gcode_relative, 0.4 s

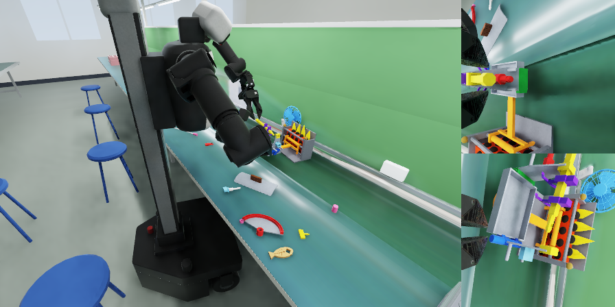R 323 -68 120, 80 25 -54, 36 -93 10, 10. L 387 164 187, 8 -64 -77, 99 12 -1, 29. Camera -78 -940 647, 23 83 -51, 96 -27 0

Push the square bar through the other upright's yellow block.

T1 G91 G1 X0.0 Y0.0 Z0.0 A0.0 B0.0 C0.0 S10.7
T2 G91 G1 X0.9 Y-3.4 Z-3.9 A0.0 B0.0 C0.0 S28.1
